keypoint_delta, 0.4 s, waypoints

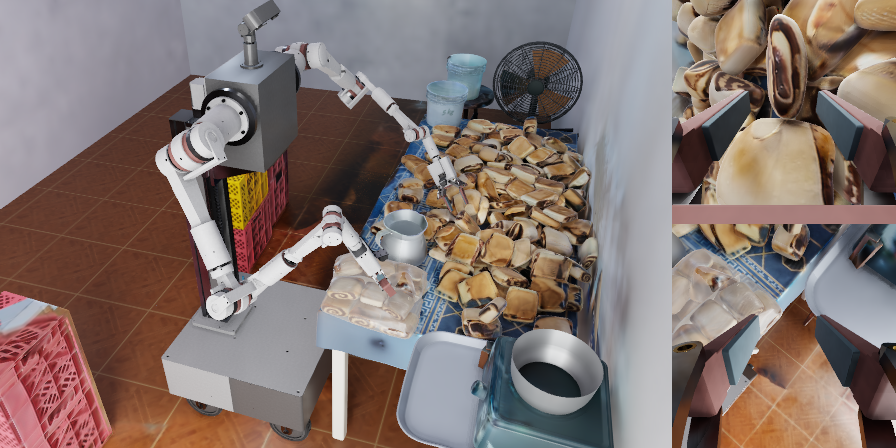R 139 1052 1237, 47 87 18, 36 0 -93, 50. L 467 1214 1894, 41 70 -58, -75 62 22, 60. Base. Head 0 52. Camera 1324, 0 56 83, 100 0 0

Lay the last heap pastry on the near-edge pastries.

R500500500499500505502500496 L524534471495503500502498497 E500499
